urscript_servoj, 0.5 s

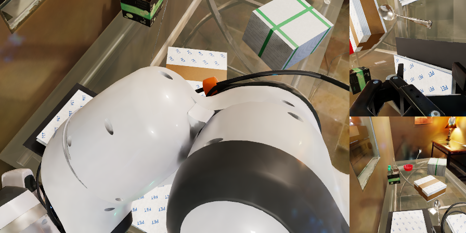R joints 11 42 57 -126 -85 91 67, 368 347 85, 64 -47 -61, -49 36 -79, 69. Camera 151 201 801, 45 -6 -89, -3 -100 6
servoj([0.1896, 0.7308, 0.9879, -2.1965, -1.4801, 1.5833, 1.1635])
rq_move(58)

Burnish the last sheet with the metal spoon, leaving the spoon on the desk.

servoj([-0.1136, 0.6553, 1.0587, -2.2362, -1.3184, 1.7878, 1.4279])
rq_move(155)
